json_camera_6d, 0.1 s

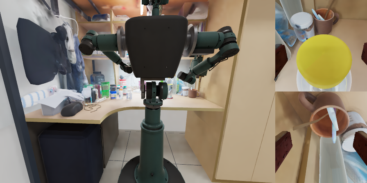R 611 -111 1079, 16 83 54, -92 -8 39, 61. L 347 -155 1117, 85 50 17, 8 20 -98, 68. Camera 304, 0 -98 -20
{"right": {"position": [0.611, -0.111, 1.079], "rotation": [-0.368, 0.555, -0.746, -0.916, -0.076, 0.395], "gripper": 0.061}, "left": {"position": [0.347, -0.155, 1.117], "rotation": [0.523, -0.843, -0.127, 0.078, 0.196, -0.978], "gripper": 0.068}}

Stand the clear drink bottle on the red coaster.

{"right": {"position": [0.611, -0.109, 1.080], "rotation": [-0.372, 0.550, -0.748, -0.914, -0.076, 0.399], "gripper": 0.060}, "left": {"position": [0.347, -0.155, 1.117], "rotation": [0.523, -0.843, -0.125, 0.079, 0.194, -0.978], "gripper": 0.069}}
